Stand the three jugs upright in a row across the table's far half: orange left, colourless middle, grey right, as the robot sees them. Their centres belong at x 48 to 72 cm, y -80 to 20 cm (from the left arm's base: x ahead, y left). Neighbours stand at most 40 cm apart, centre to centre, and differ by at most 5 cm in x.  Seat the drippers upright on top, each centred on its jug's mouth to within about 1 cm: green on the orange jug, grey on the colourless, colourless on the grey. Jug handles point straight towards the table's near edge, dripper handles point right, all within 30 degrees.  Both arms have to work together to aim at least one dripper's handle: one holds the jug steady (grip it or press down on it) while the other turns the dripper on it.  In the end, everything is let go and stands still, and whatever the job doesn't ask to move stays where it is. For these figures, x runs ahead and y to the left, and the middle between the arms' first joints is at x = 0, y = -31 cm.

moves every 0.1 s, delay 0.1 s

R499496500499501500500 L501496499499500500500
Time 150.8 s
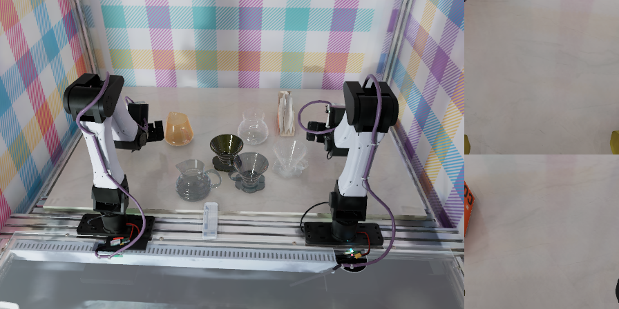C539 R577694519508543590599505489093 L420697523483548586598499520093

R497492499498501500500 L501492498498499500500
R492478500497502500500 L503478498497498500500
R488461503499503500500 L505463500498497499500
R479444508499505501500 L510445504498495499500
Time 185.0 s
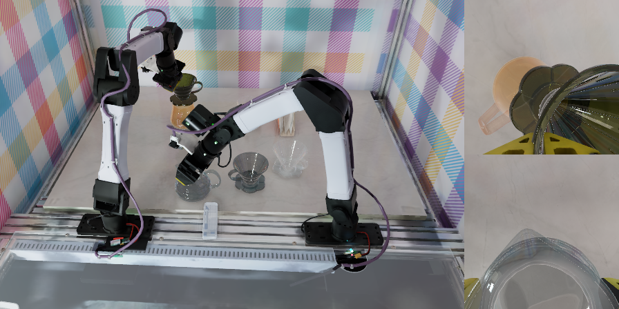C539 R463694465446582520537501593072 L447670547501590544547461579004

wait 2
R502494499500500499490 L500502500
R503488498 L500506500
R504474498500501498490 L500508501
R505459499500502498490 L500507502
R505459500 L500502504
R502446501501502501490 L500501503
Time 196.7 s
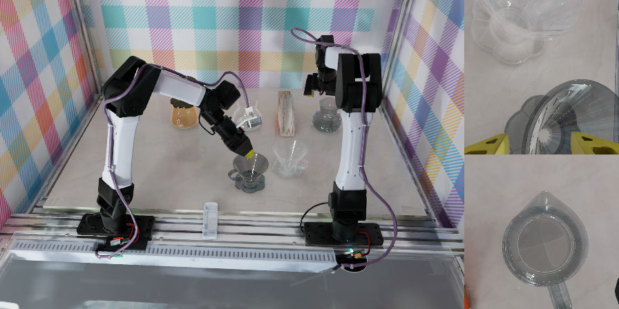C539 R576676541522584550596492473073 L511692481565573479519458411041

R470485456494488494469 L499505505502497501500
R470487456495488493489 L500502505503498500500
R469487456495488493494 L500500503
R479489466497492495500
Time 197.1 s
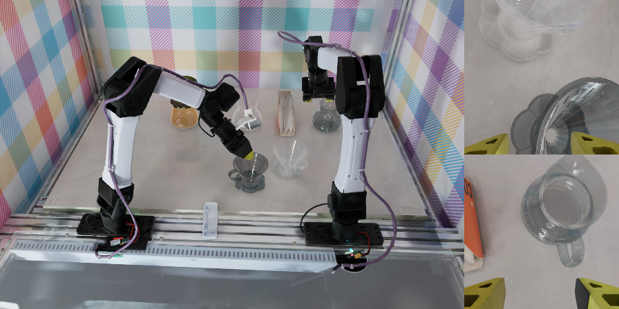C539 R566674530521586547598484486043 L511694482565574483521460411041

R484490473498494497500 L499499500500500500460
R489492477498495497500 L500498500500500500460
R492494480499496498500 L500498499500500500483
R493493484500497499500 L499499500501500500495
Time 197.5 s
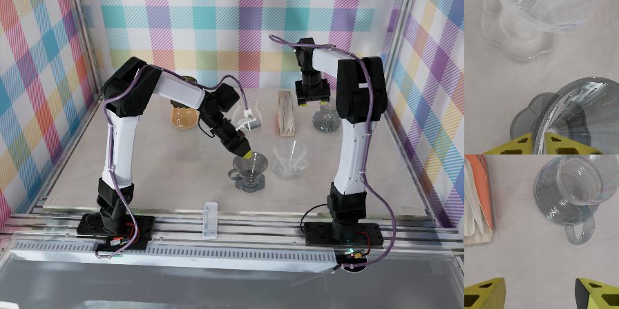C539 R562673525521586546598480492042 L511694482565574482522459411006

R496492488 L496494498501500500495
R497491490 L492488497500499501495
R497492490 L485476495500496501495
R496492490 L479465494500492501495
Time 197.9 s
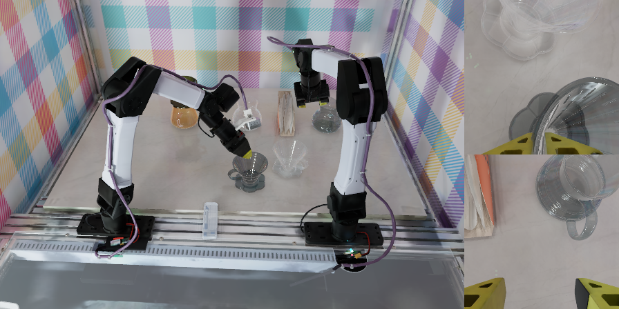C539 R562673524521586545598480492042 L510693482565574484523460411006

R497492492 L478458501499485500495
R498495495 L481457511499480499495
R499500498 L485467522497475500495
R500503499 L487477528496472501495
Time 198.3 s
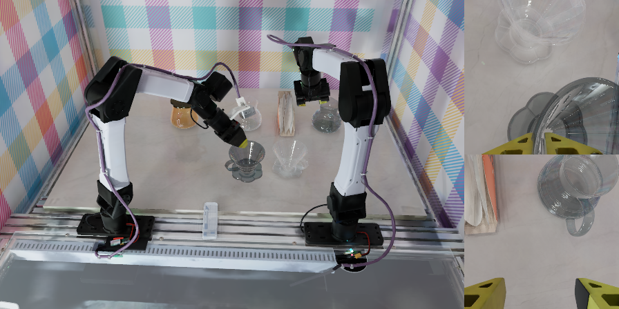C539 R562670522521586547598480493042 L506681484568573496535462414006

R500502500 L491482532496471501495
L495478536498470499495
L498472540501470497495
L501466545503470495495
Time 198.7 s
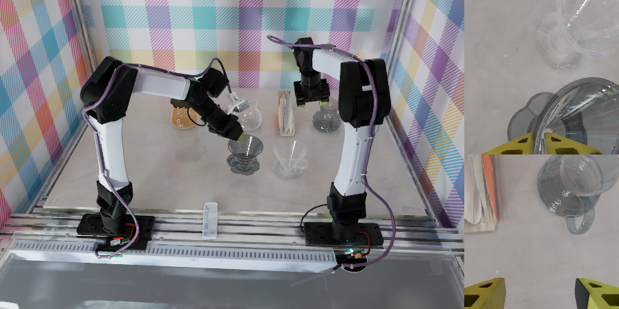C539 R562671521521586547598480493042 L503682490562578508559461430006

L504462547505470494495
L505462547506469493495
L505466546505469494495
L505469545504469495495
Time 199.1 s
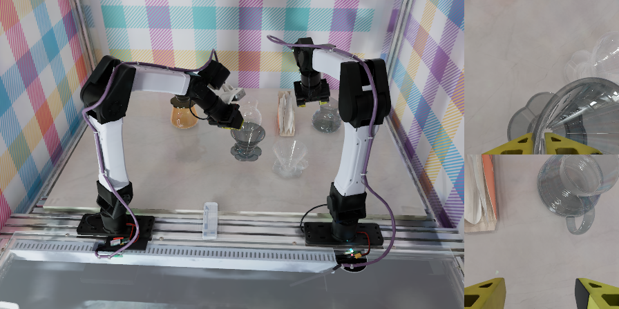C539 R562671521521586547598480493042 L503677500557577527576462448006

L505471545504469495495
L505475542503470496495
L504478538503470497495
L504479537502470498495
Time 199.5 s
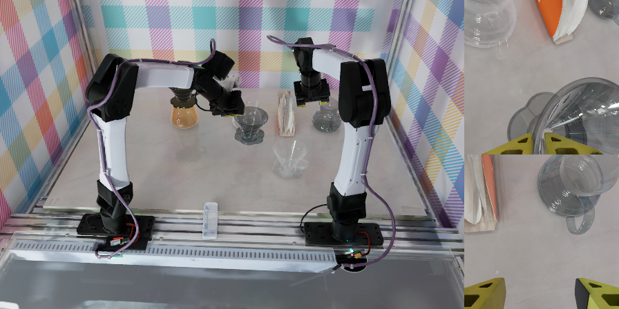C539 R562671521521586547598480493042 L504671512549575544587461469006

L502480535501469499495
L500481534501469499495
L497486524501477500495
L495488521501479500495
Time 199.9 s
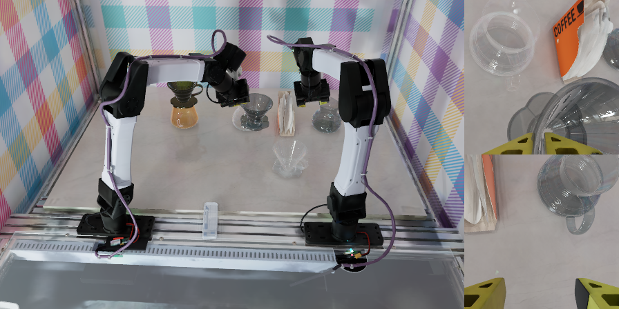C539 R562671521521586547598480493042 L507667521537574556591460492006

L495490519500480501495
L498488519501481500495
L499488517501483500495
L497490513501485501495
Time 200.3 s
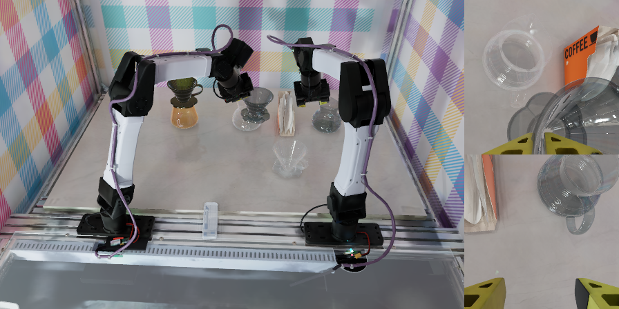C539 R562671521521586547598480493042 L507665525528574561591460507006

L497491513501487501495
L497491512501488501495
L497492511501489501495
L498491511501489501495
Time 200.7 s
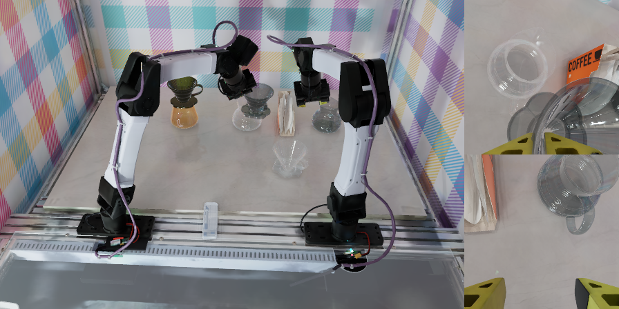C539 R562671521521586547598480493042 L507664528523574563590460515006

L498492509502492501495
L498494506502494501495
L497495504501496501495
L497495504501497501495
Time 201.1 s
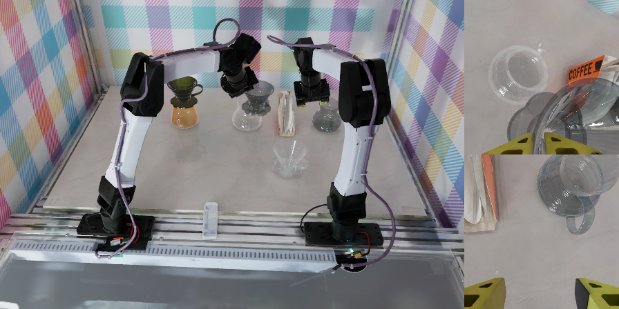C539 R562671521521586547598480493042 L507663530520574564589460519006

L498495504502497501495
L498494504502497501495
L499495504502497501495
L499496503
